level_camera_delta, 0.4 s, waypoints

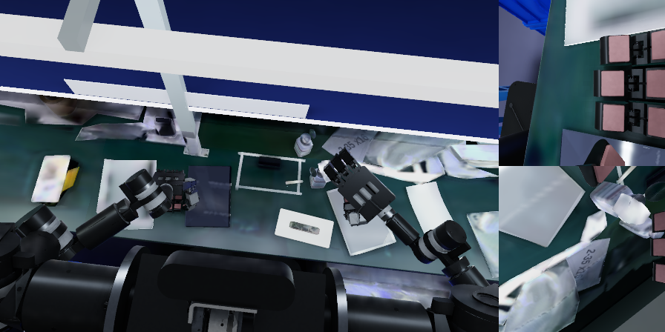R 340 1223 371, -72 69 11, 11 -5 99, 89, tips -32 88 164, 5 182 205, 2 208 181, 3 227 151. L -228 1392 345, 71 71 0, 70 -70 -18, 18, tips -19 -100 156, -38 -113 134, -43 -133 111, -40 -153 86. Camera 1405, 1 94 34, 100 -2 0

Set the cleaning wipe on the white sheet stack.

R500500501500500500500t500500500i501500500m501500500r501500500 L531499509500505501499t500500500i499500500m500500500r500500500
